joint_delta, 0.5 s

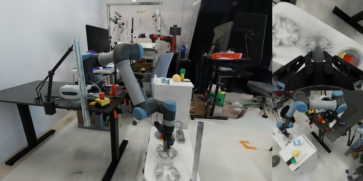R joints -213 -12 69 -146 -90 119, 686 -282 345, -1 0 -100, -47 88 1, 40. Camera 642 -1108 974, -18 93 -31, 98 19 0

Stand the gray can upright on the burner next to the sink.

R500512491495500500460
